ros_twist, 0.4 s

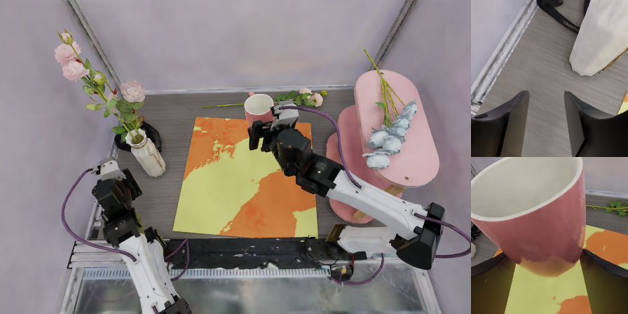R 295 -54 329, 94 31 -16, 29 -95 -13, 74. L 191 402 171, 82 38 -43, 42 -91 0, 40. Camera -156 13 955, 49 2 -87, -1 -100 -3

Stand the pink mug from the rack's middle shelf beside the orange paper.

right_twist: {linear: {x: -0.002, y: 0.079, z: -0.090}, angular: {x: 0.00, y: 0.00, z: 0.08}}
right_gripper: {position: 0.034}
left_twist: {linear: {x: 0.000, y: 0.000, z: 0.000}, angular: {x: 0.00, y: 0.00, z: 0.00}}
left_gripper: {position: 0.040}
